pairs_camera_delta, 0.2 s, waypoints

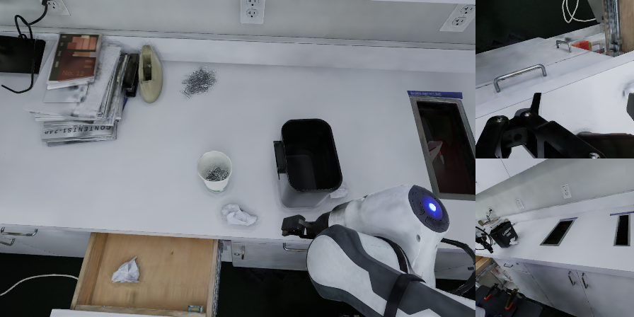R 148 190 718, -34 36 87, -90 -39 -19, 87. Camera 792, 0 -45 -89

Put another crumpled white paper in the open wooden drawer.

position x=+30 y=-16 z=-18 rotation rx=-2.0 ry=-2.1 rz=+5.3 grip=+1
